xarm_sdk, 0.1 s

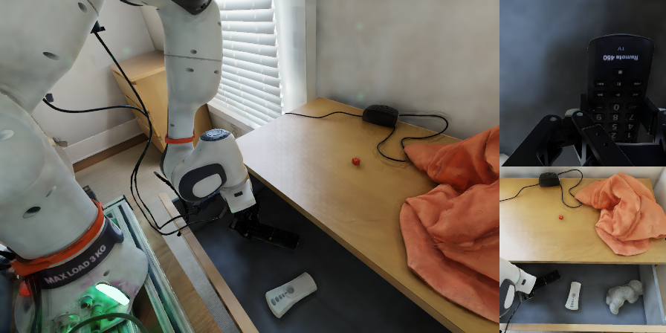R 335 35 -183, 5 -8 -100, 91 42 2, 51. Camera 123 -396 432, 40 68 -61, 79 -60 -16
arm.set_servo_cartesian([334.9, 34.8, -182.8, 179.1, 5.6, 114.7])
arm.set_gripper_position(492)

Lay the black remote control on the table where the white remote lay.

arm.set_servo_cartesian([331.7, 30.9, -173.2, 180.1, 5.9, 114.5])
arm.set_gripper_position(103)
